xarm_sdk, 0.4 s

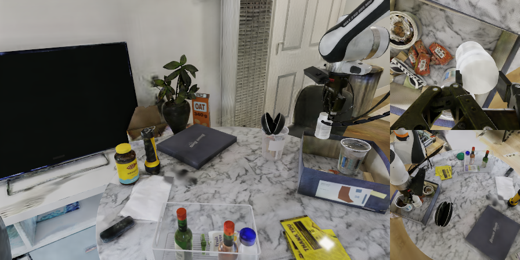R 502 -328 240, -1 0 -100, 63 -78 -1, 46. Camera 280 603 606, 64 -62 -45, -71 -71 -3
arm.set_servo_cartesian([502.1, -328.0, 239.7, -179.6, 0.2, 38.9])
arm.set_gripper_position(447)

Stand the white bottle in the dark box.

arm.set_servo_cartesian([502.3, -328.5, 195.2, -179.4, 0.4, 38.9])
arm.set_gripper_position(57)
